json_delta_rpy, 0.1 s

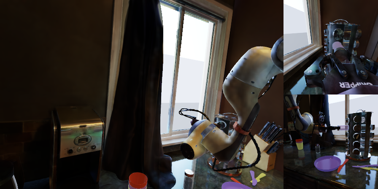R 526 -219 241, 26 -97 -3, -97 -26 0, 44. Camera 32 588 525, 86 -50 -10, -50 -86 8

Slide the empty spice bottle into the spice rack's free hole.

{"arm": {"position": {"x": 0.7, "y": -0.8, "z": -0.5}, "grip": 0.04}}
